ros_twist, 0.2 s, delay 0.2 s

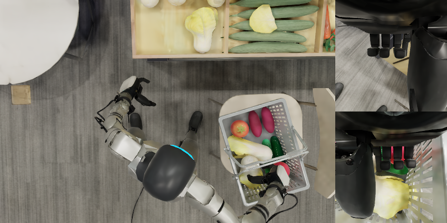R 124 -375 315, -5 64 -77, 75 -48 -45, 72, tips -60 64 185, -64 151 191, -53 90 120, -71 98 115, -89 105 108. L 154 192 154, 36 -70 -61, -59 -68 43, 107, tips -27 -42 191, -29 -165 198, -30 -90 129, -51 -94 125, -70 -101 123. Camera 232 105 1731, -7 -2 -100, 54 -84 -2

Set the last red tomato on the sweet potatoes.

right_twist: {linear: {x: 0.018, y: -0.038, z: 0.093}, angular: {x: -0.13, y: 0.41, z: 0.43}}
right_gripper: {position: 0.092}
right_thumb: {thumb_x: -0.001, thumb_y: -0.013, thumb_z: 0.002}
right_index: {index_x: 0.001, index_y: 0.017, index_z: 0.001}
right_middle: {middle_x: 0.000, middle_y: 0.000, middle_z: 0.000}
right_ring: {ring_x: 0.000, ring_y: 0.000, ring_z: 0.000}
right_little: {little_x: 0.000, little_y: 0.000, little_z: 0.000}
left_twist: {linear: {x: 0.000, y: 0.000, z: 0.000}, angular: {x: 0.00, y: 0.00, z: 0.00}}
left_gripper: {position: 0.107}
left_thumb: {thumb_x: 0.000, thumb_y: 0.000, thumb_z: 0.000}
left_index: {index_x: 0.000, index_y: 0.000, index_z: 0.000}
left_middle: {middle_x: 0.000, middle_y: 0.000, middle_z: 0.000}
left_ring: {ring_x: 0.000, ring_y: 0.000, ring_z: 0.000}
left_little: {little_x: 0.000, little_y: 0.000, little_z: 0.000}
